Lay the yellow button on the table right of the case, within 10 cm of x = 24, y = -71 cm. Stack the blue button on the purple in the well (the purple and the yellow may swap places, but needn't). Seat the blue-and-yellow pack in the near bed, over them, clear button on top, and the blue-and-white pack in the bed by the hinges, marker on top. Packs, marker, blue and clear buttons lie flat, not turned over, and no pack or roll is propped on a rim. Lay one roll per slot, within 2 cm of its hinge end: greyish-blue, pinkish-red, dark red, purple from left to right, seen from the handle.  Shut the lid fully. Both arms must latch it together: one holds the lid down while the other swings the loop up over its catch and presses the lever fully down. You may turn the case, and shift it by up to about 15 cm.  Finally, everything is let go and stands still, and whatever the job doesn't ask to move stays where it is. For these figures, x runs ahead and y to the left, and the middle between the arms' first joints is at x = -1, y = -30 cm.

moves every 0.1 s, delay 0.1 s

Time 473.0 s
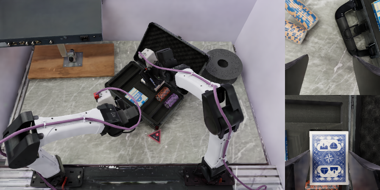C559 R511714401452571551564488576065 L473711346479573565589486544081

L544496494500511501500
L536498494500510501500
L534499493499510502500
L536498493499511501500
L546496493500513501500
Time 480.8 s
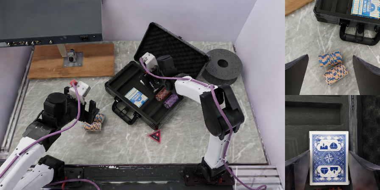C559 R510718402450564559567485573064 L450696356545545577586500450081

R498500496 L500498501
R498500496
R498500496 L500498501
R499501497 L500498501
L500498501
L500498501
L500497501
L500497500
R501502500 L500497500
R500503500
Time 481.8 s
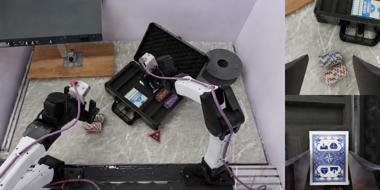C559 R510718400449564557566487574064 L450696357545545577586500450081

R501504500499501501490
R501505500
R502506501497501502490
R503506501496501503490
R502506501496501503490
R502506501497501503490
R502506501497501502490
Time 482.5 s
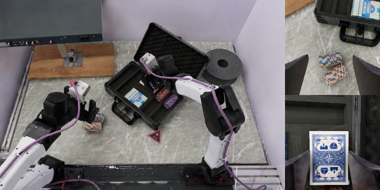C559 R510718400447564556565489575064 L450695357545545577586500450081

R502506501498501502490
R502506501
R502506502
R501506502
R501506502
